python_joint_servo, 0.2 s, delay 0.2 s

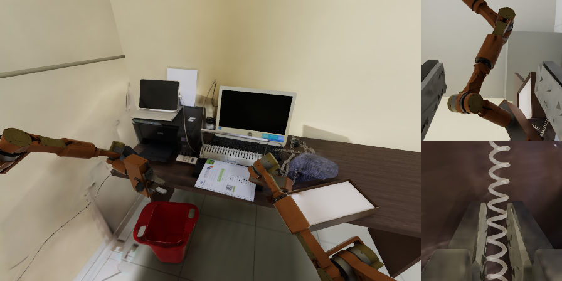R joints 151 -97 -93 -62 -38 95 42, 749 -309 29, 41 -58 -70, -53 -78 34, 7. L joints -5 60 44 -51 144 99 -137, 595 178 183, -49 -87 4, -3 -3 -100, 39. Base. Camera 162 0 684, 82 1 -57, 2 -100 1
right.servo_j([2.644, -1.697, -1.624, -1.076, -0.658, 1.663, 0.727])
right.gripper.move(0.007)
left.servo_j([-0.086, 1.049, 0.766, -0.886, 2.506, 1.730, -2.398])
left.gripper.move(0.039)
base.move(0.000, 0.000, 0.000)

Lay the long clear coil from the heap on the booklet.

right.servo_j([2.658, -1.708, -1.627, -1.059, -0.658, 1.665, 0.739])
right.gripper.move(0.000)
